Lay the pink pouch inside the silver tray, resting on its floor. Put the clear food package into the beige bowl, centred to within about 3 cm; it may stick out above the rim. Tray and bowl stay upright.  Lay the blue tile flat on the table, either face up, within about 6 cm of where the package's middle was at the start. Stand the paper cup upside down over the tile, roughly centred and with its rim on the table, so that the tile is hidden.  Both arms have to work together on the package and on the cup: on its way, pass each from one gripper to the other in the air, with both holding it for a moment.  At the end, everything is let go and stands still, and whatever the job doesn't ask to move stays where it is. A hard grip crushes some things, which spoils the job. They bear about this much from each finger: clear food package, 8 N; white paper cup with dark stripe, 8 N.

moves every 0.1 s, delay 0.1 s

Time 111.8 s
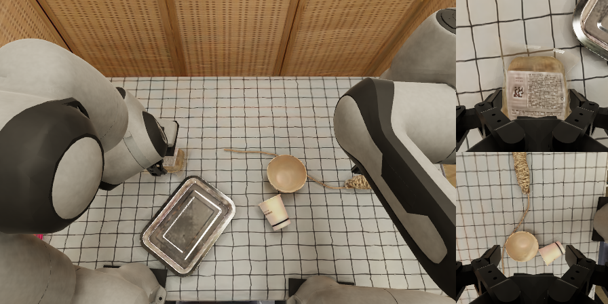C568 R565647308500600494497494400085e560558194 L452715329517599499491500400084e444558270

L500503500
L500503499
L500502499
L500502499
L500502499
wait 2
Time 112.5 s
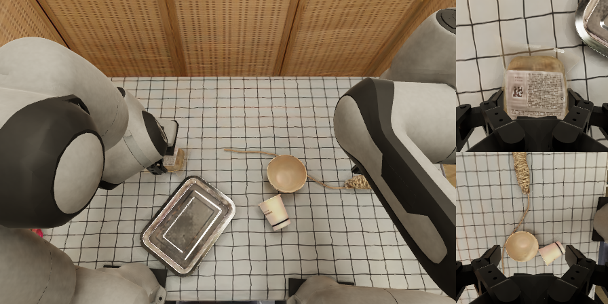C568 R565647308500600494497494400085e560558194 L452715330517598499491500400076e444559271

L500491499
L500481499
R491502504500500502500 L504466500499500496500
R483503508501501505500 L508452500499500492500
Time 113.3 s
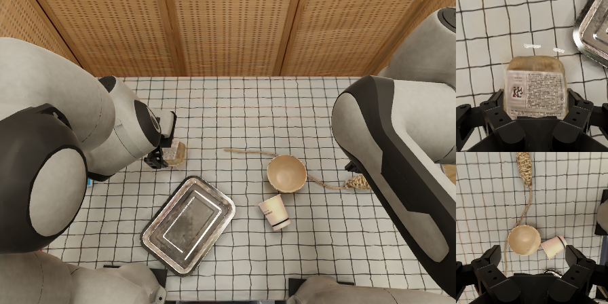C568 R561647310495600497497496400085e561558195 L454708332524597497490500400076e441556265

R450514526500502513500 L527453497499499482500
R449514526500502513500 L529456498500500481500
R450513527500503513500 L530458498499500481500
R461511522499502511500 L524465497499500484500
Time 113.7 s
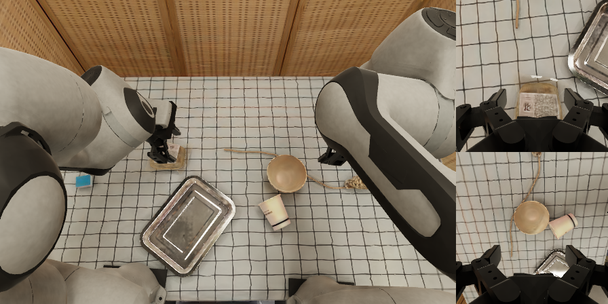C568 R547650316482598499496499400085e563555200 L462699333539592496491500400076e440553259

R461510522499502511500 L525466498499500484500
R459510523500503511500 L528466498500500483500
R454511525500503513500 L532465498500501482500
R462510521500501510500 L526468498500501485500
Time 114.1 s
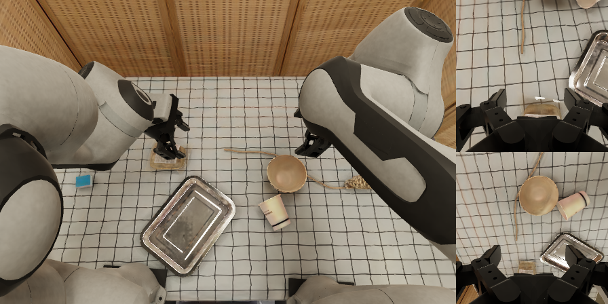C568 R536652321472596501494499400085e564553207 L470694334552586496492500400076e439553258

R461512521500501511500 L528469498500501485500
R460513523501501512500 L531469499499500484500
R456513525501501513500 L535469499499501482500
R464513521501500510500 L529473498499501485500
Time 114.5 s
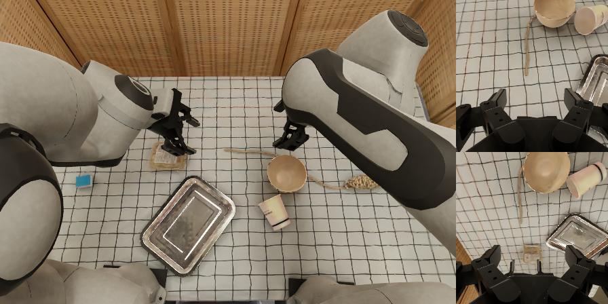C568 R525654326461592503492499400085e564552214 L478689335563578496493500400076e439553258

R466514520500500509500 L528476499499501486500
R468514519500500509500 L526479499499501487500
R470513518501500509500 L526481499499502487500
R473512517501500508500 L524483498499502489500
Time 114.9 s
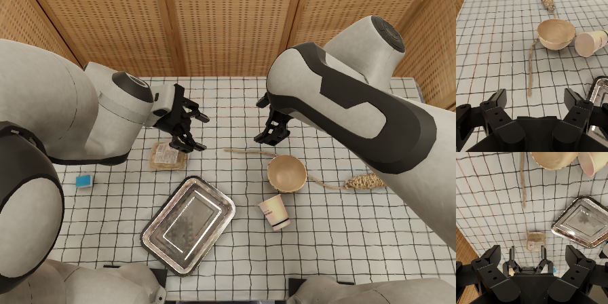C568 R515656330453588504491499400085e563550222 L485684336572569496494501400076e439553258

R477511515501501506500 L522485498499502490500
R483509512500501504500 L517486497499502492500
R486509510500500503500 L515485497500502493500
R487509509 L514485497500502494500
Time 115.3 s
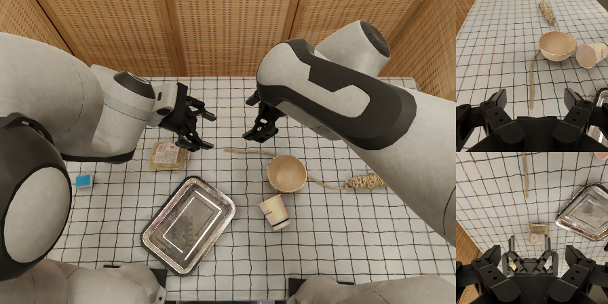C568 R509658333448586504491499400085e562550227 L489683337577564496494501400076e440554261

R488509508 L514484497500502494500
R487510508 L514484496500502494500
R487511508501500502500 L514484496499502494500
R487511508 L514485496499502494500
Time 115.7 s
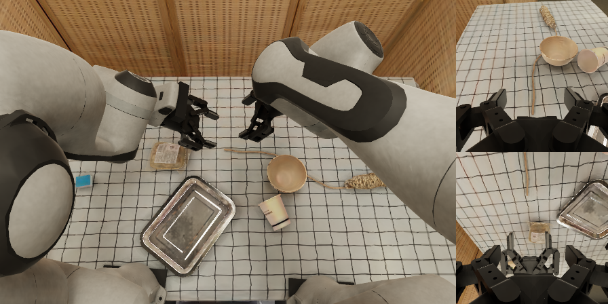C568 R507659334447585504491499400085e561550229 L491682337579561496494501400076e440554262

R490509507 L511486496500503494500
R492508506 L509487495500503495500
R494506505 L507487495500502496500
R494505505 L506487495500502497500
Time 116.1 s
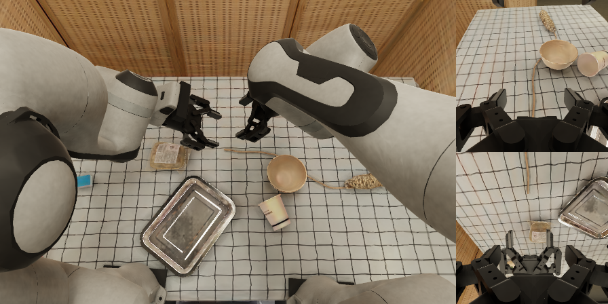C568 R505661334447585504491499400085e561550231 L493682337580559495493501400076e441555262

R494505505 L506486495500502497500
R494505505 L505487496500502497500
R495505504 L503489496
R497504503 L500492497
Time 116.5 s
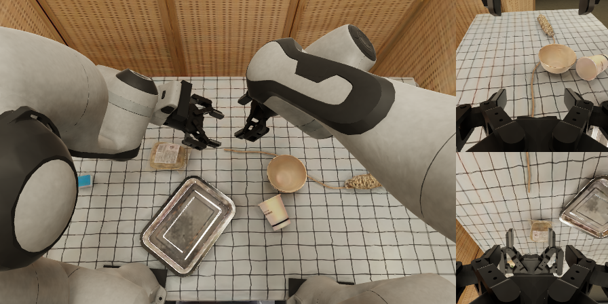C568 R505661335446584505491500400085e561550232 L494681337582557494492501400076e441555263

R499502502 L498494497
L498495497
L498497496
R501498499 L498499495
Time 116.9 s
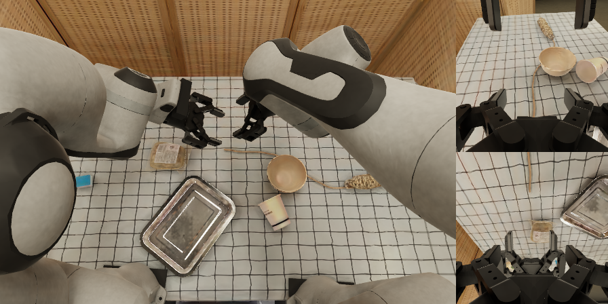C568 R504662336446584505491500400085e560550234 L495679337582556494492502400076e440554262

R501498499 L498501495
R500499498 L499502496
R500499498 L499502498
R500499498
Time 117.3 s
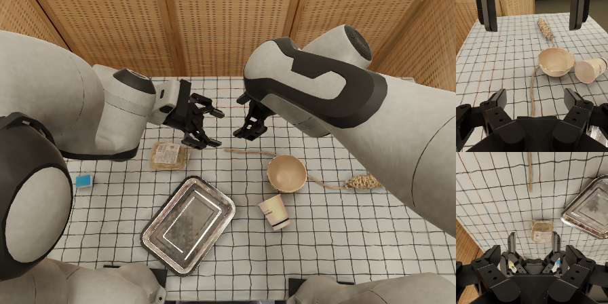C568 R504662336446584505491500400085e560550234 L495679336582556494492502400076e440554261

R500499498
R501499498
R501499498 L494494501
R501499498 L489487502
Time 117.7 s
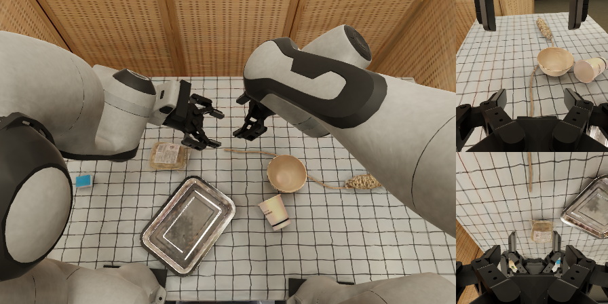C568 R504662336446584505491500400085e560550234 L494679336582557494491501400076e440554260

R501499498 L481481502500499502500
R500499498 L475478502499499502500
R500499498 L467486499500498508509
R500499498 L460497497500498514509
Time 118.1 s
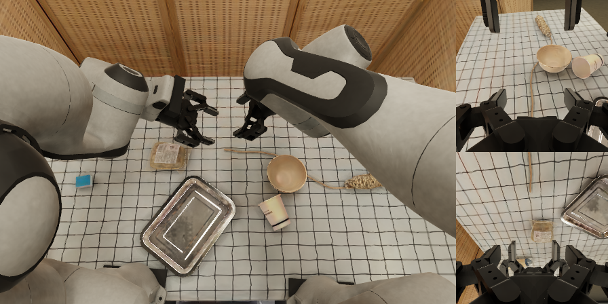C568 R504662336446584505491500400085e560550234 L489675337580559493490502401076e439553257

R500499498 L456510495501498519508
R500499498 L456518495502498523500
R500499498 L458524494502498524500
R500500498 L460527494502498525500
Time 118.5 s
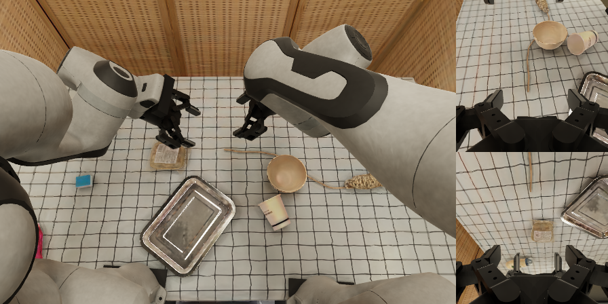C568 R504662336446584505491500400085e560550233 L477678335567574494490501401085e437552251

R501500498 L462529494502498525500
R501501498 L463530494502498525500
L464531495503498525500
L467530495503498523500
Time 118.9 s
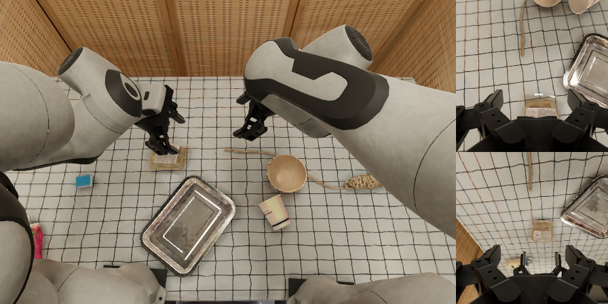C568 R504662336446584505491500400085e560550233 L465686333546589495490500401085e437551249

L475523497502498517500
L480522498501498514500
L482521499500498512500
L483522501500498511500
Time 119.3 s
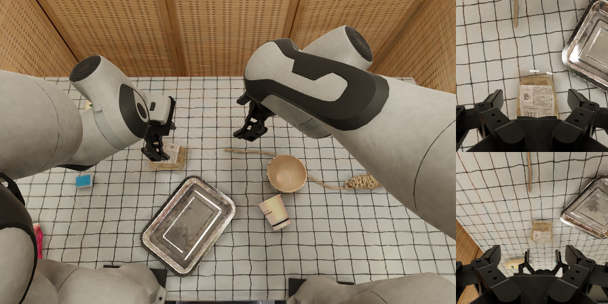C568 R504662335446584505491500400085e560550233 L458692332529596498490501401085e437551249

L485523501500499510500
L488521502500499508500
L491521502499498505500
L493520503499498504500
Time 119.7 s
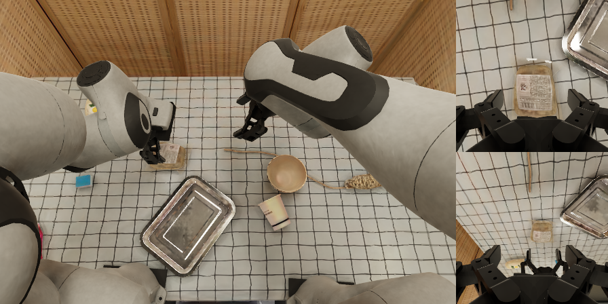C568 R504662335446584505491500400085e560550233 L454695331521598499489501401085e438551250

L493520503499498503500
L493521504499498503500
L494521503499498503500
L495519503499499503500
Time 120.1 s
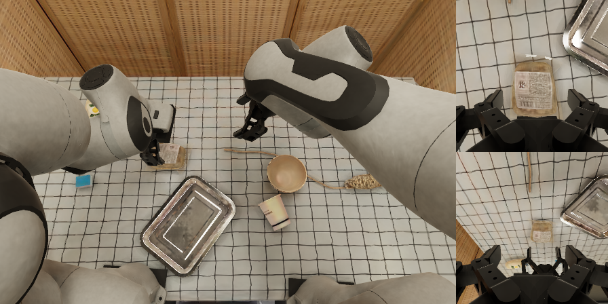C568 R504662335446584505491500400085e560550233 L453698331519598499490501401085e438552253

L496516503
L497513503
L497511504
L497511504
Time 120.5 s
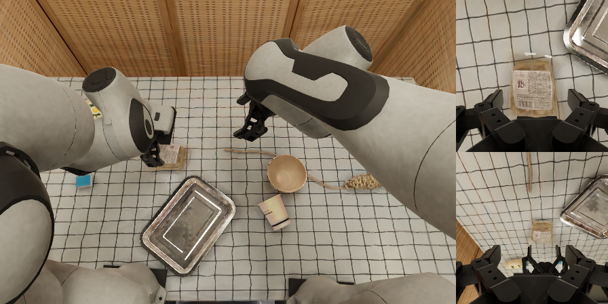C568 R504662335446584505491500400085e560550233 L453700330518598499490501401085e439552255

L497510504
L498508504
L499504504
L500501504
